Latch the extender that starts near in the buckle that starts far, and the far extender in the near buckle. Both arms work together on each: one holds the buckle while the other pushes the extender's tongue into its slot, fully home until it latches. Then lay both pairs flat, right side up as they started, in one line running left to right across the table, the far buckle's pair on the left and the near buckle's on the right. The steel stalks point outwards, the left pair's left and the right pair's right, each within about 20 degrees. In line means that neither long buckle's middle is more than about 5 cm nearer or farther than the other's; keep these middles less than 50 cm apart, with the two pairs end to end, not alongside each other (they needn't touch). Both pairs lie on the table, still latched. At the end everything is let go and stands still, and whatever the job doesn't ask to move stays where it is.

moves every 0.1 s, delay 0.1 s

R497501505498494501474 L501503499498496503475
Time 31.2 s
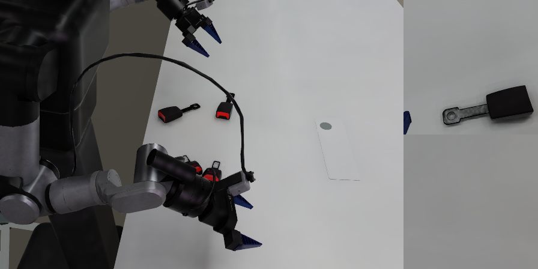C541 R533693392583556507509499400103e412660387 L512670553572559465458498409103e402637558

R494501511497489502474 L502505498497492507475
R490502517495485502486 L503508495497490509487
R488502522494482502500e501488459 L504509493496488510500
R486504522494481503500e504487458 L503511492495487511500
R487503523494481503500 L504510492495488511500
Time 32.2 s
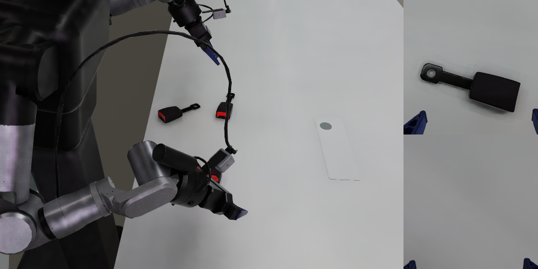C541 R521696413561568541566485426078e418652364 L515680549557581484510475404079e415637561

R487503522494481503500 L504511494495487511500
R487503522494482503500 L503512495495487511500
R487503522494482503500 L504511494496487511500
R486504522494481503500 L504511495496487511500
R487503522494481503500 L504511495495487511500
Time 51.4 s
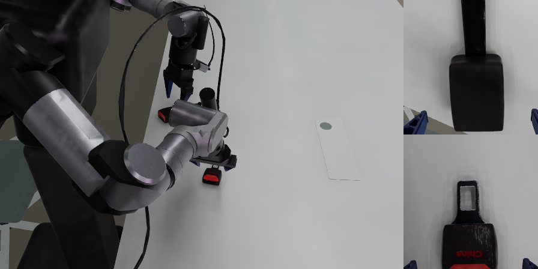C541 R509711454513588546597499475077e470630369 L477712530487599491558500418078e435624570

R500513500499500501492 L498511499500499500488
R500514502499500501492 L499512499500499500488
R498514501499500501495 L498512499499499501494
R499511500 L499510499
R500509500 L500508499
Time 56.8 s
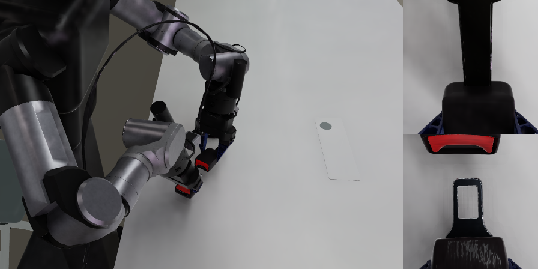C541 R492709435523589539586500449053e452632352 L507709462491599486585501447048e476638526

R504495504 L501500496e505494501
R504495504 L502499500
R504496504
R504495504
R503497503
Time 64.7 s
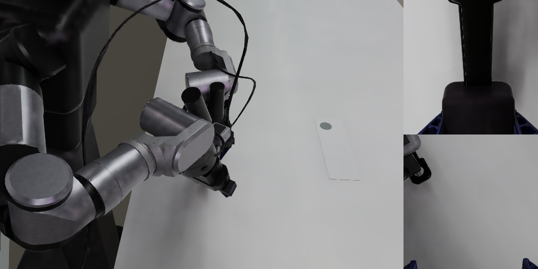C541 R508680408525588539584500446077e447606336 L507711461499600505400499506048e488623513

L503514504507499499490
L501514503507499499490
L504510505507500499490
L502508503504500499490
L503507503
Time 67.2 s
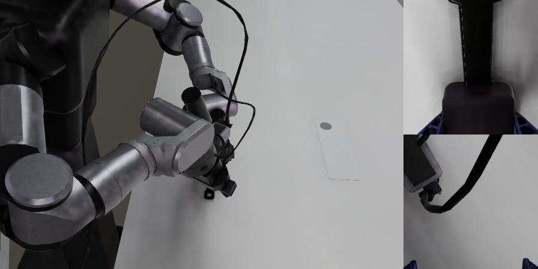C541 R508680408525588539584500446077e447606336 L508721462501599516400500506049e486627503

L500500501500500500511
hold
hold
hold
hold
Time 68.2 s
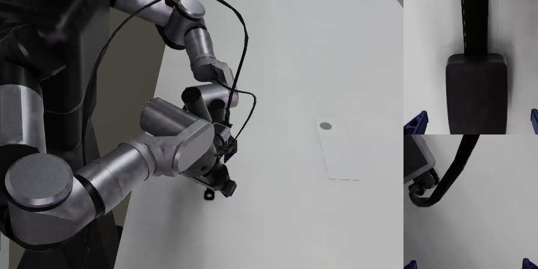C541 R508680408525588539584500446077e447606336 L508709463500599517400499505078e489621506

L500455497
L500461497
L501466498
L500481499
L501494498e503490501
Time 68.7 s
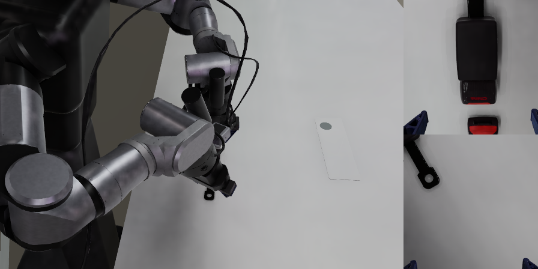C541 R508680408525588539584500446077e447606336 L508691462501599516400500506078e492613509

Le502493500
hold
hold
hold
hold
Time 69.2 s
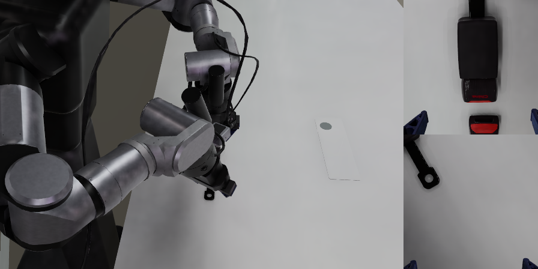C541 R508680408525588539584500446077e447606336 L508691462501599516400500506078e492611509

hold
hold
hold
hold
hold
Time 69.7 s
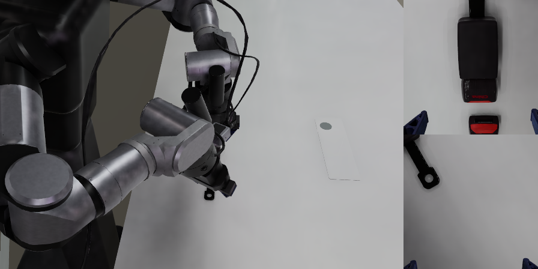C541 R508680408525588539584500446077e447606336 L508691462501599516400500506078e492611509

hold
hold
hold
hold
hold
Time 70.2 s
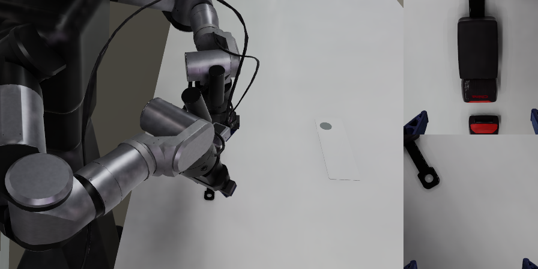C541 R508680408525588539584500446077e447606336 L508691462501599516400500506078e492611509

done
